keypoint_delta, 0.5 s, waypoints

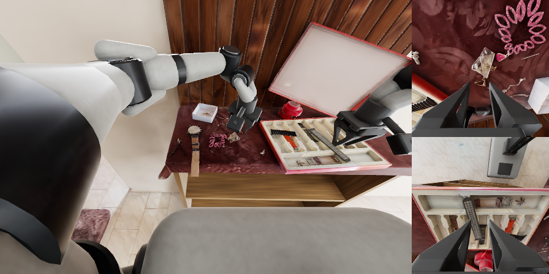R 404 302 275, 1 100 0, -100 1 -7, 34. L 132 353 389, 1 100 3, -87 -1 50, 39. Base. Camera 374, 0 72 70, 100 -1 0

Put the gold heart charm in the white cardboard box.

R500500500504500500495500500 L501502501496499502504499498 B500500500
